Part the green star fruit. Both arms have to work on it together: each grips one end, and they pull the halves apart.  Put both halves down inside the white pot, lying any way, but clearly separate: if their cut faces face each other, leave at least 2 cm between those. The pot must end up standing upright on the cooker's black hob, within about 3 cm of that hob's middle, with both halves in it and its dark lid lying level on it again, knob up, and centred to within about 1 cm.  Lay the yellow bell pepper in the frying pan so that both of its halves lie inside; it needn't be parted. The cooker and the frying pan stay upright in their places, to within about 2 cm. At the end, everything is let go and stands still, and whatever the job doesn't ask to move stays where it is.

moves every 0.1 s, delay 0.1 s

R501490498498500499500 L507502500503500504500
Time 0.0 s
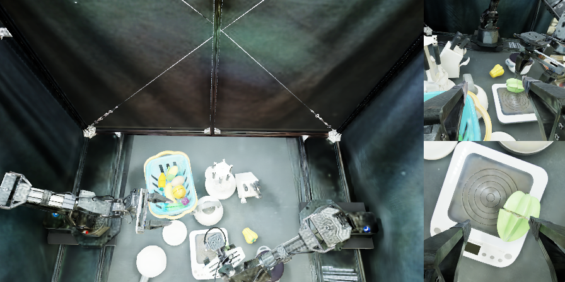C564 R513798274476587543588502547070 L472758306599512499501483402071

R502480496496500497500 L514504499507501507500
R506462493492500496500 L527505497512503513500
R507446489489500497500 L536506496515504517500
R525451487485500497495 L540509493517507520500
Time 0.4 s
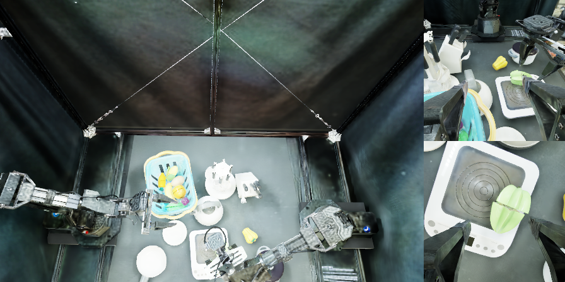C564 R516793273482590539588496548070 L478761305597524499501494400071

R544463485484500496495 L541510491517509521500
R559480485484500494491 L539512488516512522500
R565493486485499494493 L538512485514515521500
R567499484486498494491 L535511483512518520500
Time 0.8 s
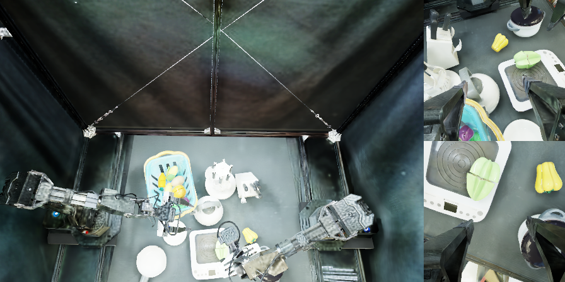C564 R532783269490597523588498547062 L491768302586551496487514402071

R566502484486497494494 L533511481510520519500
R558502486488498494493 L530511480505522518500
R550502488489498495495 L528511483504523517500
R535501490492499497495 L526509484502524514500
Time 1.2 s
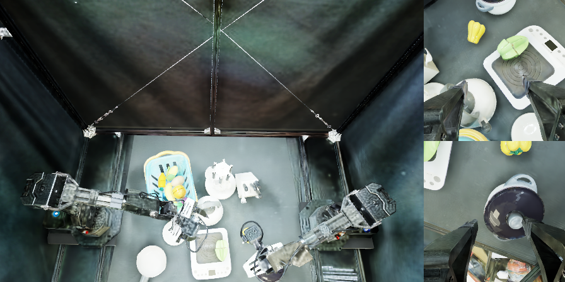C564 R554783265498600508588498548052 L500776294567572483455520413071

R526501492494499498500 L525508484500525513500
R514500494497499499500 L522508485498526511500
R506500495 L521506486496527509500
R502500496 L519505489493528506500
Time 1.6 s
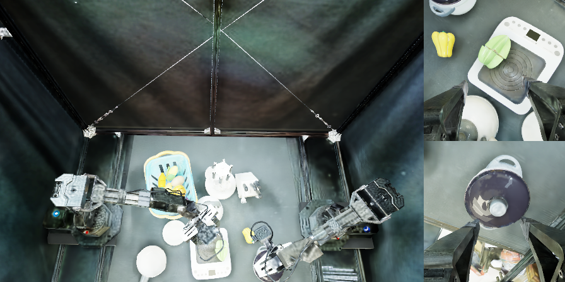C564 R562784264500600503588498548049 L507784287543583465426511434071

R502499497 L517504491491529505500
R502499497 L515501496489527503500
R502499497 L514500499487527501500
R501499497 L511497501487523498500
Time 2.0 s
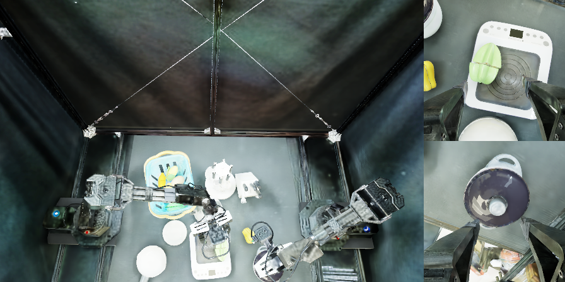C564 R562784263500600502588499548049 L510791283518582446406498465071

R500500498 L509495503487519497500
L507491503490513496500
L506488503493509497500
L506485502495505496500
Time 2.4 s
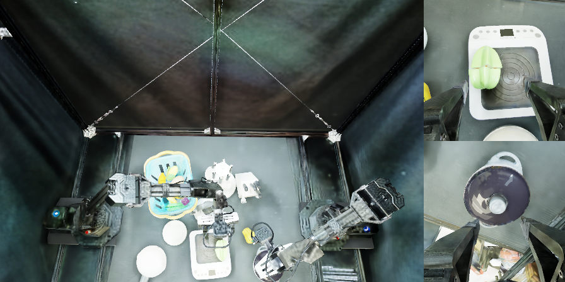C564 R562783263500600502587499549049 L511794283505575434401494486071

L505484501497502496500
L505484502498500496500
L505483502498500496500
L505483502498500496500
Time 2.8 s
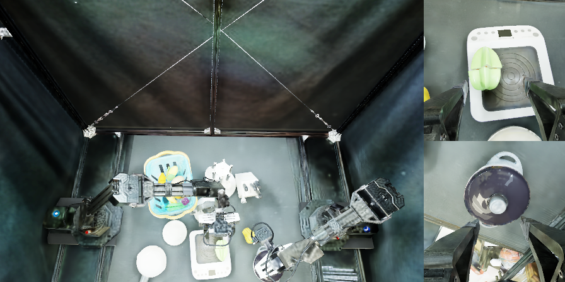C564 R562783263500600502587499549049 L512794283502573432401494491071

L505484502499500497500
L504486502499499497500
L502489501
L502491501
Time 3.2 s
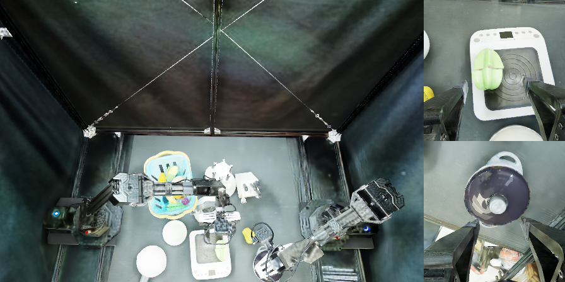C564 R562783263500600502587499549049 L513792283503572431401495491071

L500494500
L500498500
hold
hold
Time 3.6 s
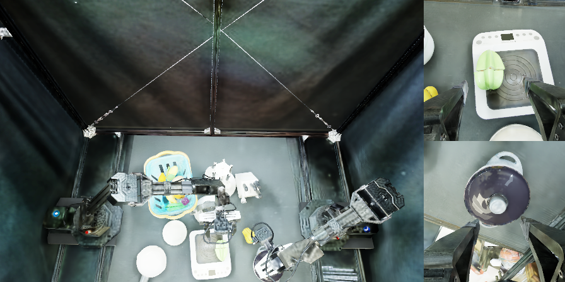C564 R562783263500600502587499549049 L513790283504572431400497491071

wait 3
R500508499 L504504501502497501500
R500516499 L508508502504494501500
R501524499 L508515497504495500500
R503528500 L505522492
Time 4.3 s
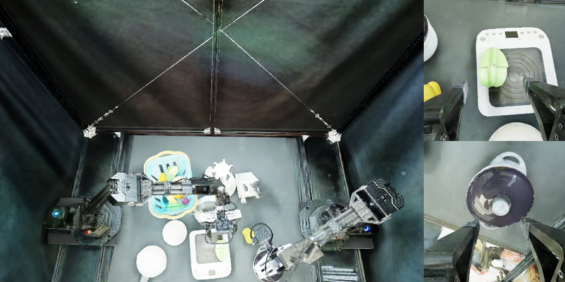C564 R561786262499600501587500549049 L515791284508573433401498486071

R503527500 L502528487
R503525501 L500533485
R504517501 L499533484
R504510501 L498532485499501503500
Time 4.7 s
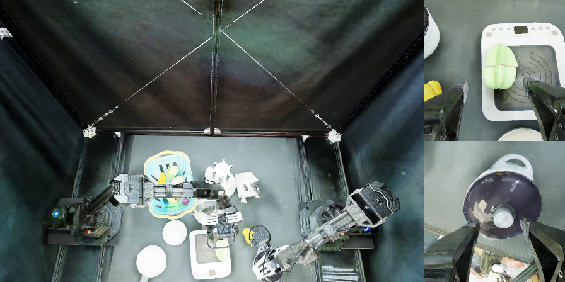C564 R561793262499600501587501549049 L517798282510575434401499484071

R504506501 L497523489
R504505501 L496516491
R503505501 L496511493
R503505501 L496510493
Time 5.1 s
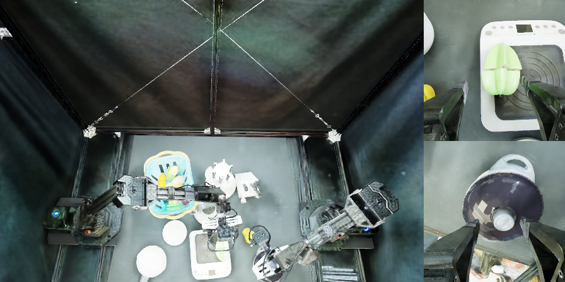C564 R561794262499600501587500549049 L517802281510574434401499484071

R502504501 L496510494
R502502501 L496510494
L497507495
L499504497
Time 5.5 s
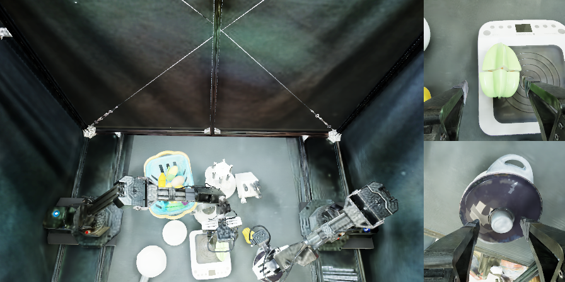C564 R562795262500600502587499549049 L516804280508574433401497485071

R500500500500500500464 L500502499500500500460
R500500501500500500464 L500502500500500500460
R500500501500500500477 L500499500500500500471
R500500500500500500487 L500500500500500500487
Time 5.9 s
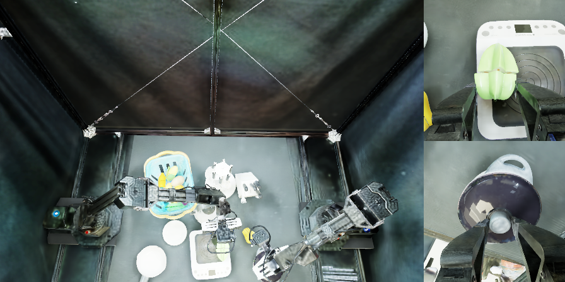C564 R562795262500600502587499549026 L516804279508574433401497485042

R500500500500500500487 L500500501501500500488
R500500501500500500487 L500500501501500500488
L500500500500500500488
R500490500 L500490500
R501480500 L499481500
R500469500 L501469501
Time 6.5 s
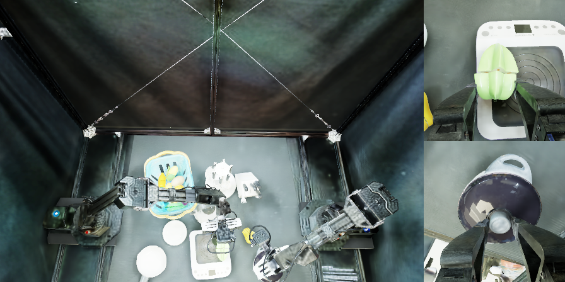C564 R563794263501600502587498549026 L516804279507574433401496485041

R496460497 L503457500
R494469497498500503490 L505464500500500497490
R494481496498500503490 L505476500500500497490
R494490496498500503490 L504486500
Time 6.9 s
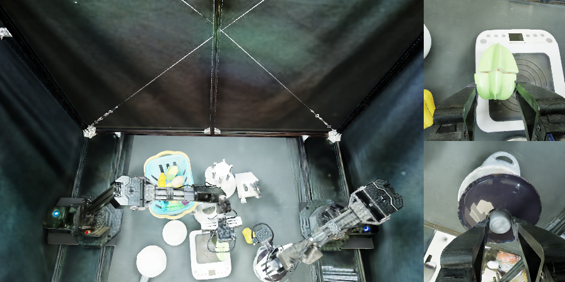C564 R564786263502600503587496549026 L515797279506574433401495485041

R494491496498500503490 L504487500
R494491497498500503490 L504487500
R494491496498500503490 L505487500500500497490
R496494497 L504490500
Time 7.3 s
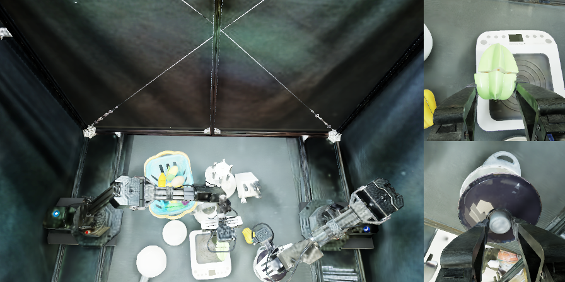C564 R563785263501600503587498549026 L515796279506574433401495485041

R497496498 L502494500
R498498499 L500497500
hold
hold
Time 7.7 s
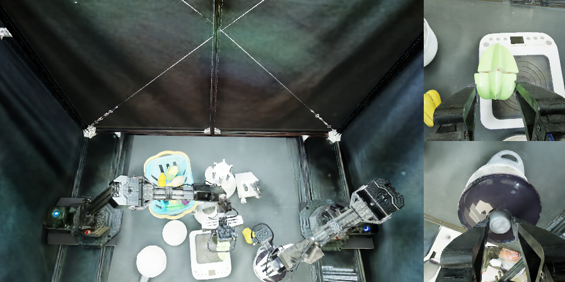C564 R562784262500600502587499549026 L516794279508574434401497485041

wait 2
R504501511500496500490 L493492500500495500490
R509501522500491500490 L487485500500491500490
R516503541501486499490 L477474501500484500490
R521506556501482499490 L469469501500479501490
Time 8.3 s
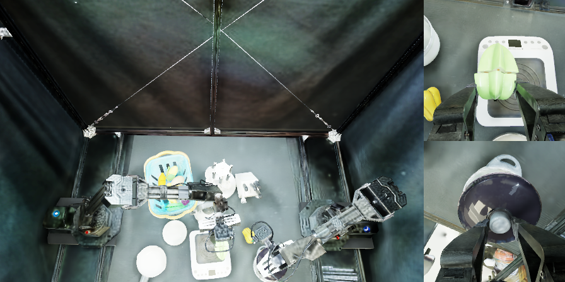C564 R564783266499600501582501557026 L513789279513574434402498478041

R525508565501479499490 L462464501500474501490
R528511569501477498490 L456463501500471501490
R524528556501475498490 L451469501500471501490
R520543542501475498490 L448476502501471501490
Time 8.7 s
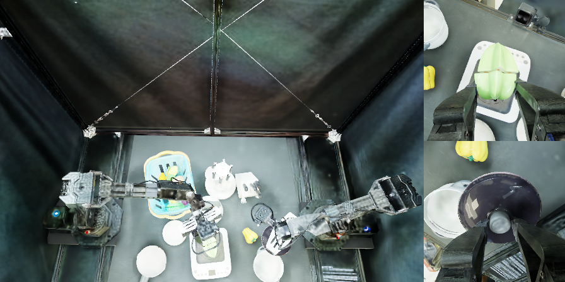C564 R571785289497600500561501579026 L501773280534574442415498448041

R514550522501478498490 L443486504501471502490
R509550510500482498490 L440494504501471502490
R507542504500489497490 L439501505502472502490
R507534502500495497490 L440503505502473502490
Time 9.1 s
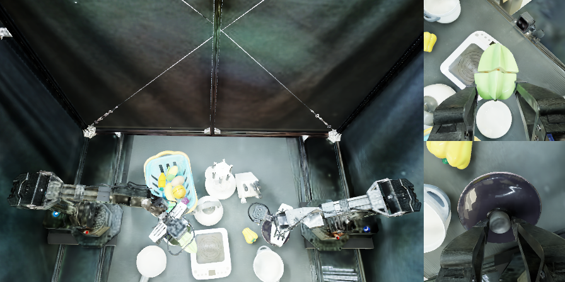C564 R573799298496600500538502593026 L481764281553574458441497420041

R508528502500499496490 L447505505503477502490
R508526502500500496490 L455507505504481502490
R508519502501500497490 L470510506505487502490
R509513502501500497490 L480511505506492503490
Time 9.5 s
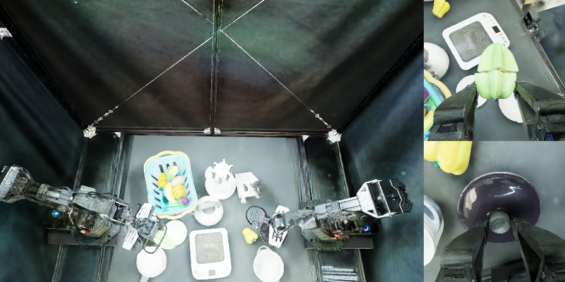C564 R572806298496600500535502594026 L462760283563573474468495405041

R509509502500500497490 L491512505505496503490
R509508502500501496490 L498514504505499503490
R509507502500501496490 L502514503504500503490
R509507502500501496490 L503514503503500504490
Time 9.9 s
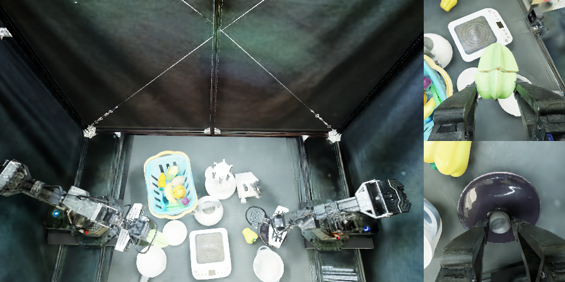C564 R572807298496600500535501594026 L458760284565573479473497404040

R507505502 L503514502503500504490
R505503501 L503514502503500504490
R502501500500500500521 L503511502503500503490
R501501500500500500521 L502507501
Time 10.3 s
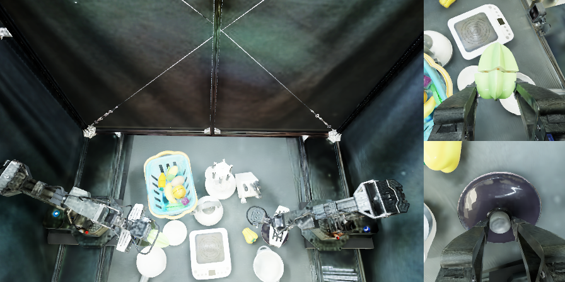C564 R574808299499600500535500594026 L458762284563575480473498404040

R500500500500500500515 L502503501
hold
hold
hold
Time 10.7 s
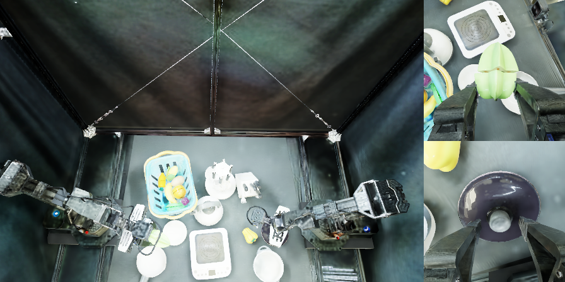C564 R575809299499600500535500594045 L458763284562576481473499404040

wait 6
R500490500499502501500
R499480500498505502500
R497464496496511504500
R494453492495515505500
R492462472493518506495
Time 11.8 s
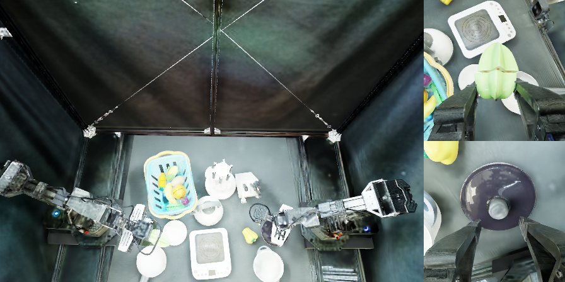C564 R576802298498600497543503590045 L458763284562576482473499404040

R491475455492520507495
R491488448493515506492
R491495451494510506495
R492498464496507505500
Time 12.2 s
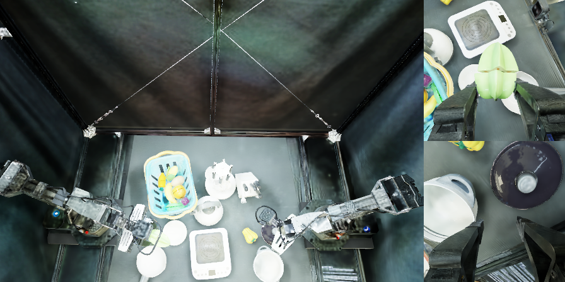C564 R575795283492599491563512577038 L458763284562576482473499404040

R492499474497504504500
R494499485498502502500
R494497492
R495497496
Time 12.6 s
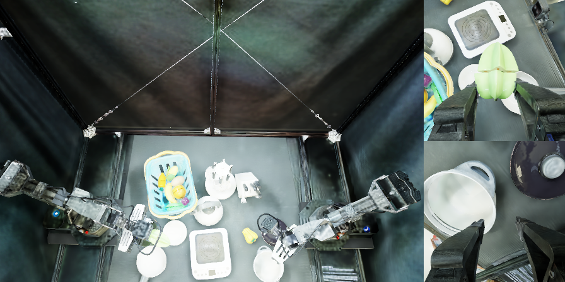C564 R574796276489599489567516573037 L458763284562576482473499404040

R496497496
R496497496
R496497496
R497498497
R498498498
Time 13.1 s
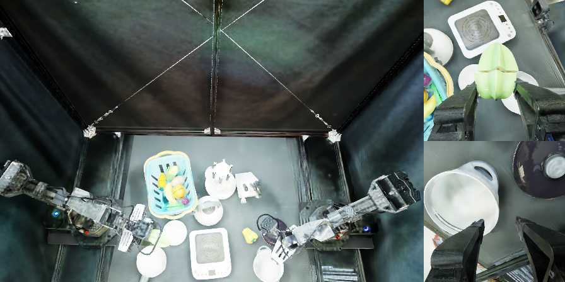C564 R573795275488599488567516572037 L458763284562576482473499404040

hold
hold
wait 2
R500508498500503500500
R500517496500505500500
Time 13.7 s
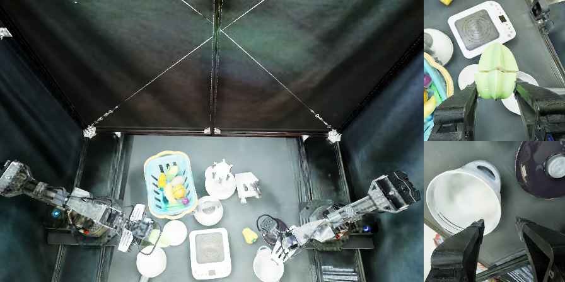C564 R572795274488599488567517572037 L459763284562576482473499404040

R502524495501505500495
R504528497501504499495
R504527499
R503524501
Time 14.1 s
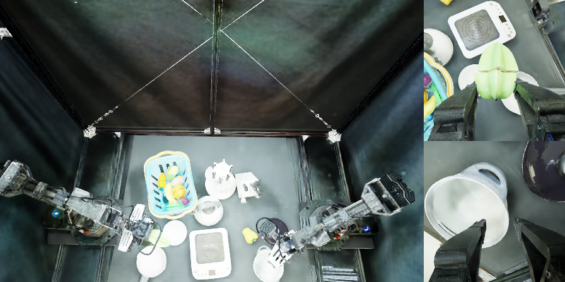C564 R571802271486598489571518568033 L459763284562576482473499404040

R505517502
R506510503
R507506503
R507504503
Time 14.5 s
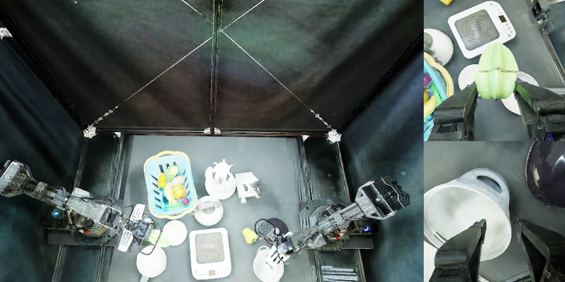C564 R570806271485598489572518567032 L459763284562576482473499404040

R507504503501499499468
R507504504501500499468
R505502502500500499482
R502501501
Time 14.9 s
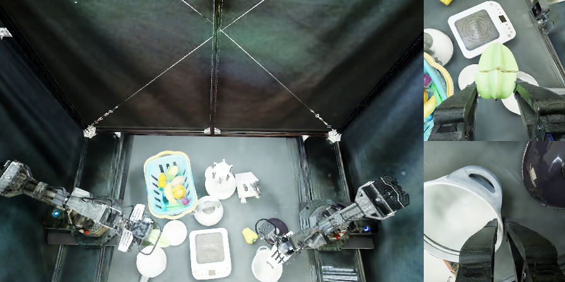C564 R571807272487599489572517567004 L459763284562576482473499404040

hold
hold
R500492501
R500485501
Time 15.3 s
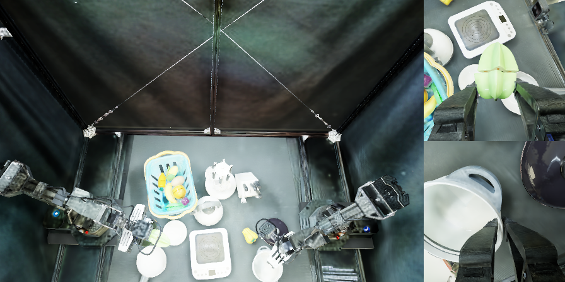C564 R572807272487599489572517567004 L459763284562576482473499404040

R498473500
R495465499
R494463498
R494465498
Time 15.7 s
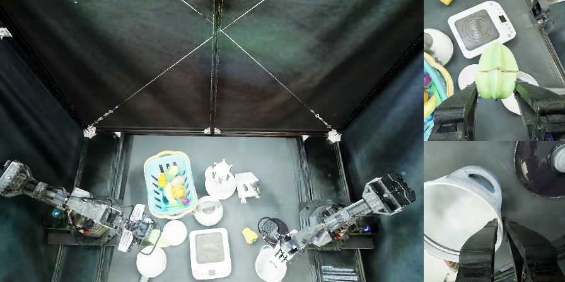C564 R574799272489599490571515568004 L459763284562576482473499404040

R494476498
R493486498
R493492498
R493493498
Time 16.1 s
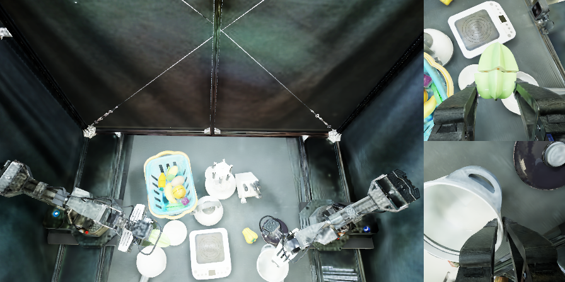C564 R574794272489599490571515568004 L459763284562576482473499404040

R493494498
R493494498
R495495498
R496497499
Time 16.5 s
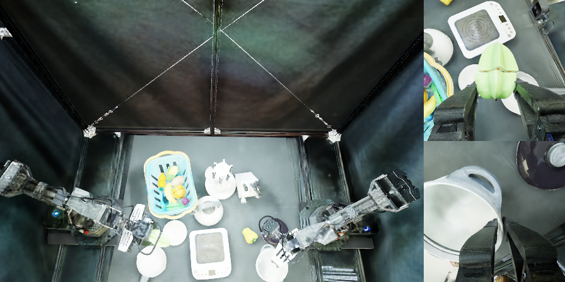C564 R573793272488599489571516568004 L459763284562576482473499404040

R498498500
hold
hold
hold
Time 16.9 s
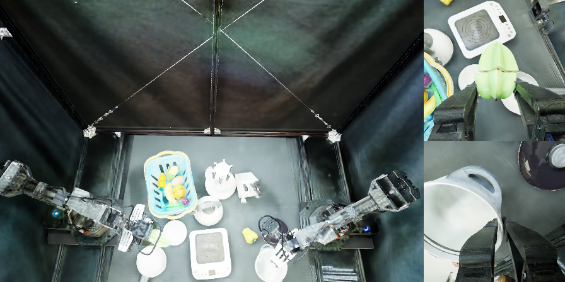C564 R572792272487599489572517568004 L459763284562576482473499404040

hold
R491498503501496500497
R481495506501493500497
R467493511501489499497
R458491514501487499497
R448492518501484498497
